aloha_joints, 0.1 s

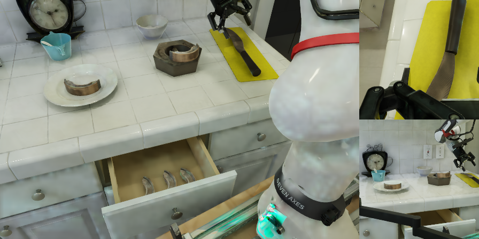R joints -17 43 2 -75 -24 82 -1, 526 -261 294, -64 -23 -73, 6 94 -35, 87. Camera -130 374 714, 62 -38 -69, -51 -86 1
[-0.290, 0.744, 0.027, -1.305, -0.426, 1.428, -0.009, 0.99]

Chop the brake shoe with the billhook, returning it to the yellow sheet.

[-0.395, 0.502, 0.030, -1.658, -0.288, 1.814, 0.195, 1.00]
